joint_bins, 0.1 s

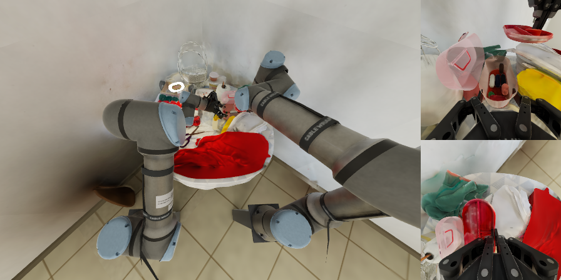R joints -71 -100 -103 -62 88 107, 572 -261 176, 10 -1 -100, -100 -2 -10, 5. L joints -98 -139 -91 -21 33 65, 662 -150 51, 7 -86 -51, -100 -9 1, 75. Camera 78 -5 762, 46 -4 -89, -3 -100 3

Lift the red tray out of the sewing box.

123 135 123 126 129 123 0 128 128 128 128 128 128 105
